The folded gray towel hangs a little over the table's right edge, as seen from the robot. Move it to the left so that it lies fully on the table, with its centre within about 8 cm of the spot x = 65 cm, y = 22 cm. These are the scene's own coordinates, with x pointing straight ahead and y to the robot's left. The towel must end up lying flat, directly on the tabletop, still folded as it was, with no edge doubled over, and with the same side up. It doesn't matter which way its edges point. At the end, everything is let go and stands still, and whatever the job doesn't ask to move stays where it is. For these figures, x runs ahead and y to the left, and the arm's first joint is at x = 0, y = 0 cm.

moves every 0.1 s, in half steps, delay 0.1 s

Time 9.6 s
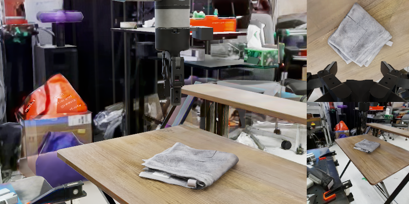C513 R509552471501600500512500401085

R500504496
R500504498
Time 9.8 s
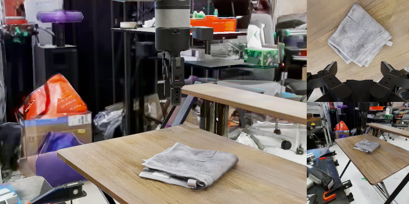C513 R509552471500600500512500401085

hold
hold
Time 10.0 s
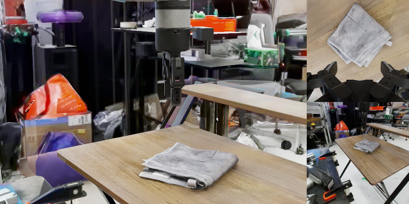C513 R509552471500600500512500401085

hold
hold
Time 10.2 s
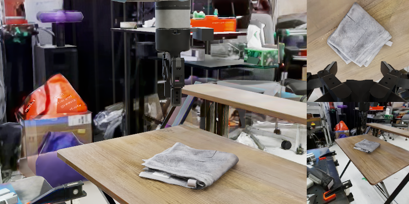C513 R509552471500600500512500401085

hold
hold
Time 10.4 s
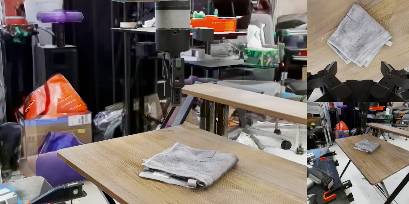C513 R509552471500600500512500401085

hold
hold
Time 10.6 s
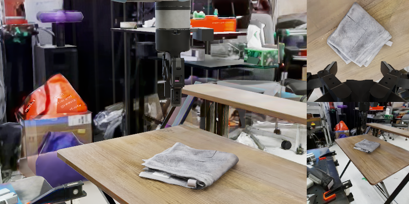C513 R509552471500600500512500401085

hold
hold
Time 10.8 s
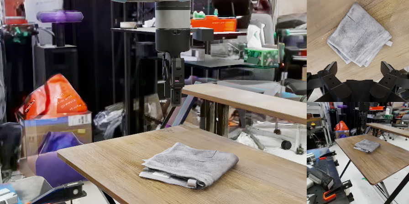C513 R509553471500600500512500401085

done
